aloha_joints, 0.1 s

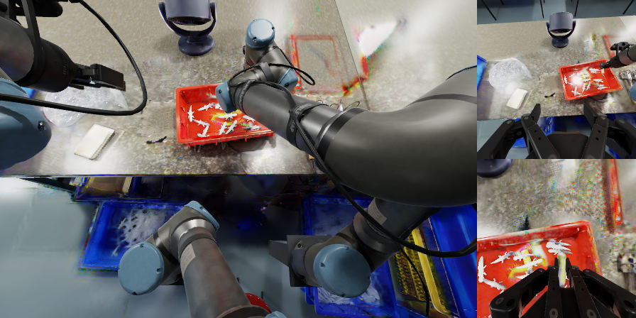R joints -58 -113 -99 -47 83 33, 643 -44 120, 27 -1 -96, -3 -100 0, 17. L joints -46 -54 -109 -85 71 42, 381 306 428, 50 -1 -86, -3 -100 -1, 88. Camera 80 6 753, 37 1 -93, 1 -100 0
[-0.807, -0.946, -1.910, -1.476, 1.238, 0.726, 1.00, -1.008, -1.965, -1.722, -0.812, 1.442, 0.572, 0.20]

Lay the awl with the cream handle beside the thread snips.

[-0.807, -0.946, -1.910, -1.476, 1.238, 0.726, 1.00, -1.033, -1.987, -1.626, -0.970, 1.508, 0.557, 0.00]
